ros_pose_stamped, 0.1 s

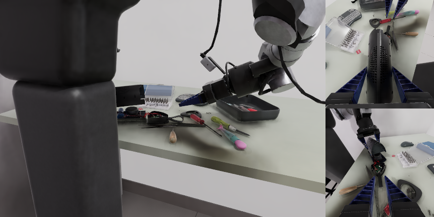R 265 -168 68, -14 92 -37, 99 12 -9, 29. L 205 46 65, 32 -60 -73, -88 -48 0, 73. Camera -441 -407 300, 87 38 -32, 40 -92 0
right_pose: {position: {x: 0.2650, y: -0.1675, z: 0.0684}, orientation: {x: -0.567, y: -0.602, z: -0.345, w: 0.445}}
right_gripper: {position: 0.0291}
left_pose: {position: {x: 0.2052, y: 0.0462, z: 0.0655}, orientation: {x: 0.799, y: -0.476, z: 0.315, w: 0.188}}
left_gripper: {position: 0.0731}

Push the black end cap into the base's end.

right_pose: {position: {x: 0.2650, y: -0.1723, z: 0.0636}, orientation: {x: -0.554, y: -0.621, z: -0.347, w: 0.433}}
right_gripper: {position: 0.0279}
left_pose: {position: {x: 0.2052, y: 0.0462, z: 0.0655}, orientation: {x: 0.799, y: -0.477, z: 0.314, w: 0.188}}
left_gripper: {position: 0.0328}
